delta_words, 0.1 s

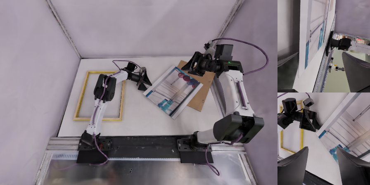R 265 568 486, -47 58 66, 81 58 6, 56. L 53 800 523, 93 29 -22, 28 -96 -6, 85. Camera 856, -2 86 51, 100 3 0

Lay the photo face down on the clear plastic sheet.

R right 0 close 1 L left 1 up 3 away 1 tipaway 1 ccw 1 open 1
